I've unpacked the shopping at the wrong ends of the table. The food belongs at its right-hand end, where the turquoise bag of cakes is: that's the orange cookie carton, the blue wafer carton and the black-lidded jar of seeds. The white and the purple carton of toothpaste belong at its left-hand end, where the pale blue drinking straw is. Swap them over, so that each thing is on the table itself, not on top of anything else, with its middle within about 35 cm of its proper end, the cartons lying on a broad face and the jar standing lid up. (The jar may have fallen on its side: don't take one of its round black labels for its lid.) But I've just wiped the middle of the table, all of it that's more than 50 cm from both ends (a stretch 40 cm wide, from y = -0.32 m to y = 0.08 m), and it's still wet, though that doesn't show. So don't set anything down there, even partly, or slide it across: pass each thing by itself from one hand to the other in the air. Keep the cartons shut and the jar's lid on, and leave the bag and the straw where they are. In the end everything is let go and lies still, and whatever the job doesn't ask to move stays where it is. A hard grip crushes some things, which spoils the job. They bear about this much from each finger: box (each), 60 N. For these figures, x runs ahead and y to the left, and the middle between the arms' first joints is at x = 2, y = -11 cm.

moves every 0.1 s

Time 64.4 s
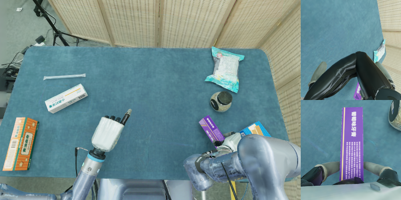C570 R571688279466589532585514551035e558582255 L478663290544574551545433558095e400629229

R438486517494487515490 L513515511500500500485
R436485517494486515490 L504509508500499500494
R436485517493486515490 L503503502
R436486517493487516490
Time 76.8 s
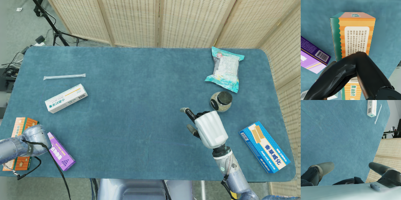C570 R532648289443571541458432560062e598602230 L360694267500597524400500497050e399596245

L500500500500500500460
L500500500500500500460
L500500500500500500460
L500500500500500500460
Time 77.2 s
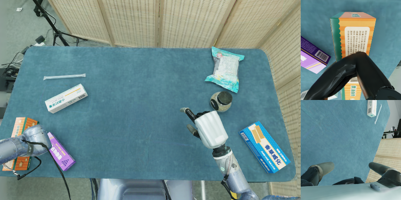C570 R532648289443571541458432560062e598602230 L360694267499597524400500497046e399595245

R486501498 L500489500
R473501495 L500478500
R455502490 L503463502500501500490
R445503489 L509455504500502498490
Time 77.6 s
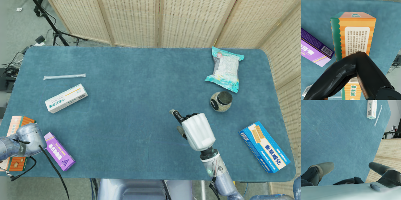C570 R523649288445572542457432559062e595607232 L361686267500597523400501498046e397589244

R449509494499499503500 L527462509499507495490
R459515501 L542472512498511493490
R474518507499500500537 L556481514497514490490
R482515507499499500537 L558483515497515489490
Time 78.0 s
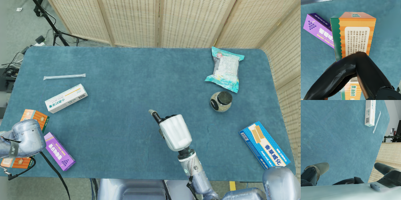C570 R506654288443571541458431559087e585619236 L380673271515597518402513515046e399576243

R492509505499500500519 L561485516497515488490
R497503501499500500505 L562486516497515489490
L562487516497516489490
L562488516497516488490
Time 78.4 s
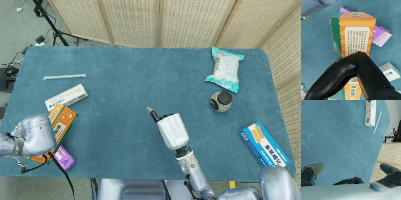C570 R505655289443571541458432560096e583620237 L405668277534594506411530535046e403571245

L562489516497515488490
L563489516497515488490
L564491516497515488490
L564492516497515488490
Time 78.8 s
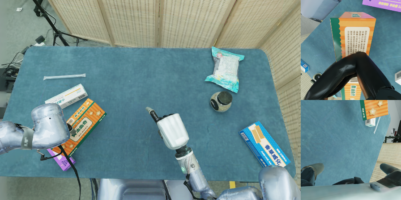C570 R504655289443571541458432560096e583620237 L426665283547588494425544550046e408570247

L564493515496516488490
L565494515496516488490
L565495515497515488490
L566495515496515488490
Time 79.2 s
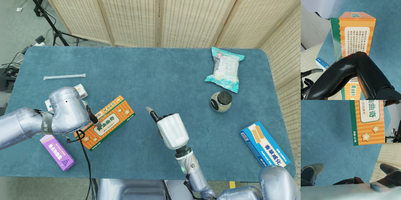C570 R504655289443571541458432560097e583620237 L455662290558577474449559563046e418574253

L565496514496515488490
L564497514497514488490
L555498511497513489490
L549498510497511490490
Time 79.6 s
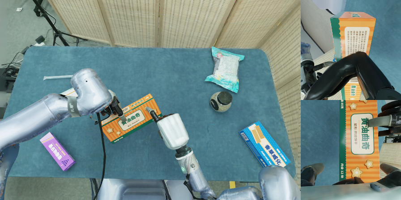C570 R504655289443571541458432560097e583620237 L478661295561567458473568568046e430580257

L535499507497507493490
L527499504498505495490
L513500502499502498490
L506499500
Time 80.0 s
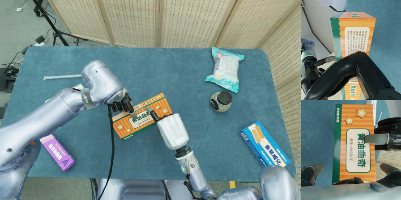C570 R504655289443571541458432560097e583620237 L486661297562562453480571568046e437583258

hold
hold
L502499500
L502499500
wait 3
R495508506
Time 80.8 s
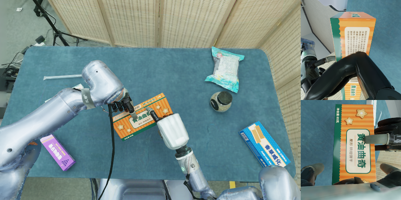C570 R504656290443571541458432560097e583620237 L486660297562562453480571568046e438583258

R490515513
R488517512
R488514508
R493508503499500501460
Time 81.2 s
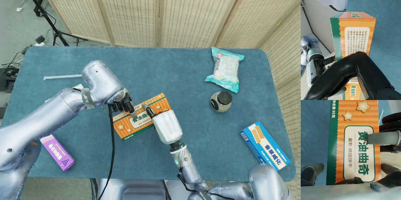C570 R501661294443571541458432560093e578624238 L487660297562562452480571567046e438583258

R497502500499500501460
R499501499499500500460
R499502499500500500460
R499502500500500500460
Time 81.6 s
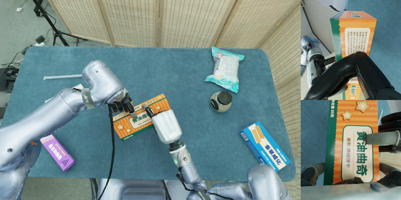C570 R500661294443571541458432560089e578624238 L486661297562562452480571567046e438583258

hold
hold
hold
hold
L500500500500500500538
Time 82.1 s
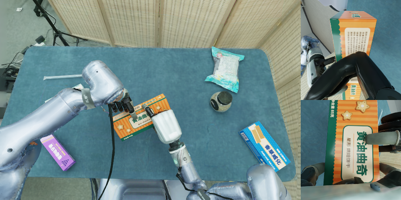C570 R500662294443571541458432560089e578624238 L486661297562562452480571567046e438583258

L500500500500500500538
L500500500500500500528
R501496501 L499501500500500500507
R501496501
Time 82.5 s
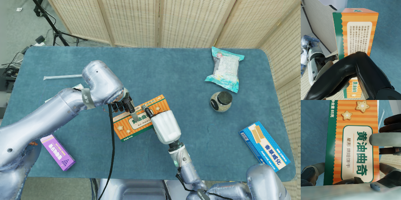C570 R500663294443572540458433561089e578624238 L487660297562562453481571568070e438583258

R501497501
R501498501
hold
hold
L495494505
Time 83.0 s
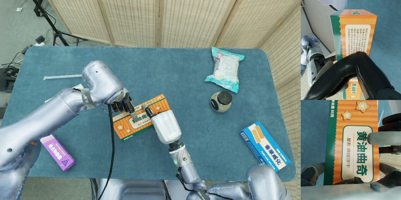C570 R500662294443571541458432560089e578624238 L486660297562562452481571568070e437583258

L490488510
L485483515502500500500
L483481516
R513504496497505501490 L467489521511502501500
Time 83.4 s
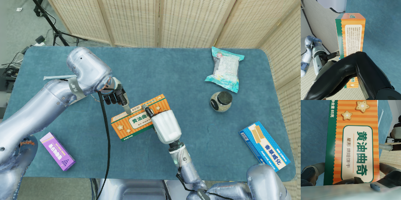C570 R501662294443571541459432561089e578625237 L479654303561564454482568571070e433581256

R527508492493510502490 L453497524520505502500
R547516487488518504490 L440504524525508503500
R559520484485523506490 L436506526527508503500
R565522482484525506490 L437508524527508504500
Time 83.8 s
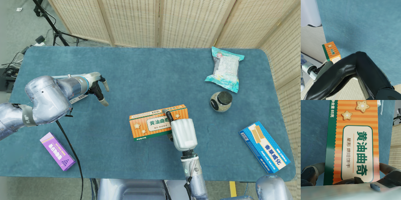C570 R520667289449575543481442579089e585628229 L457655314556579475488538592071e407579249

R565522480484525506490 L438507525527508504500
R566522480484525506490 L446507521523508504500
R566522481484525506490 L453506517520506503500
R566521481484524506490e521496468 L468505512514505502500
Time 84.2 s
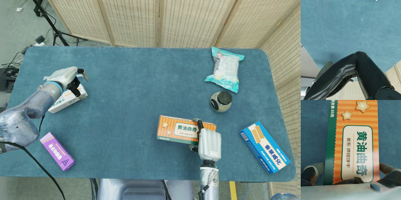C570 R546676281457580542516461591089e592629217 L436657322551586496496507600071e390584237

R566521481484524505490e521492469 L478504508510504502500
R566521480484525505490 L492501504505502500500
R565521480484525506490 L498501500
R564521480484524506490 L502500500
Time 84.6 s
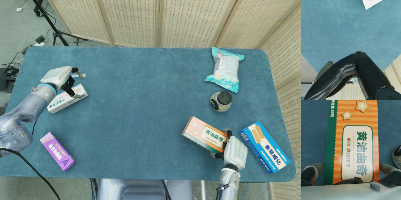C570 R573684273464586537550484585089e599624208 L432658324550587501498500600071e386588233

R563520481484523506490
R548527485487518505490
R535534489491513503490
R515535493495506502490
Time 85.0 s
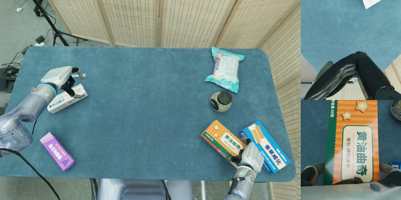C570 R591694268468589532569499572089e603620204 L432658324550587501498500600071e386588233

R503532496498502501490
R496524498
R497516498
R498508499
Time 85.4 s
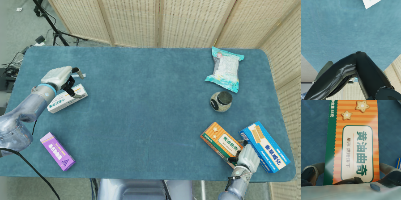C570 R592702268468589532570499571089e601624204 L432658324550587501498500600071e386588233

R498505499
R498504498
R498504498
R497504498
R497503498
R498503498
R498504498
R498504498499500501519
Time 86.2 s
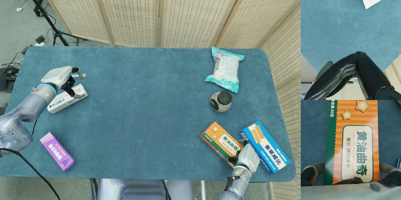C570 R592702268468589532570499571089e600624204 L432658324550587500498500600071e386588233

R498503498499500501519
R497503498499499501514
R498503498499499501505
R499502498
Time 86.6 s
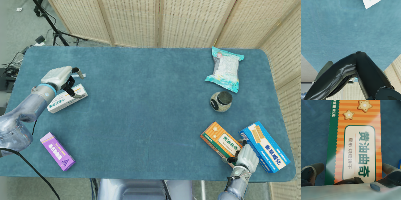C570 R591703268467589532569500572096e601624203 L432658324550587500498500600071e386588233

hold
hold
R502493497
R505486495
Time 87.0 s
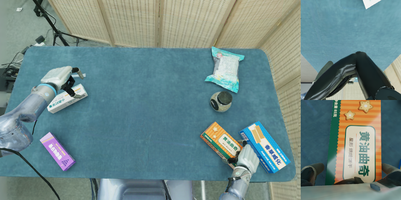C570 R591701267467589531569501572096e602622203 L432658324550587500498500600071e386588233

R508478493
R510474493
R509463495
R507453496
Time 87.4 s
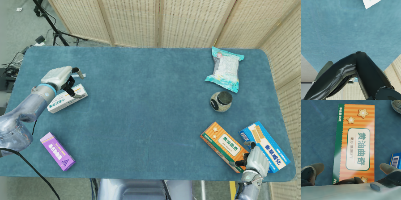C570 R593692265466589530569501572096e606615201 L432658324550587500498500600071e386588233

R505453499
R506465504502501498500
R504483505
R501495503
